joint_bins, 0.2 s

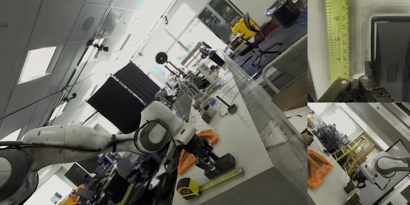R joints 29 17 -27 -123 11 138 60, 571 22 26, 1 -1 -100, 91 41 0, 48. Camera 236 -531 408, 54 84 -7, 52 -40 -75

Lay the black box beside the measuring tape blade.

128 128 128 128 128 128 128 38
